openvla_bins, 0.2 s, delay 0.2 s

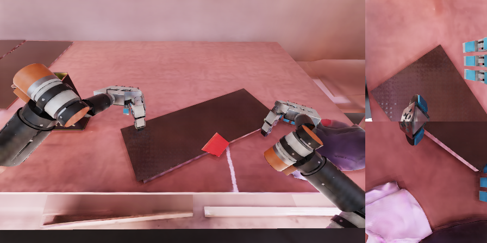R 388 37 738, -21 81 55, -86 11 -49, 142, tips -102 -34 149, -168 -206 122, -135 -219 125, -105 -236 123. L -179 2 671, -2 89 45, -40 -42 82, 106, tips -103 46 145, -134 170 142, -105 187 141, -75 199 139. Base. Head 0 47. Camera 603, 1 -68 -73

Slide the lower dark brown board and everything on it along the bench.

120 132 125 128 129 129 254 128 128 128 128 128 128 128 128 128 128 128 128 127 127 129 128 128 128 188 128 128 128 128 128 128 128 128 128 128 128 128 128 128 128 128 128
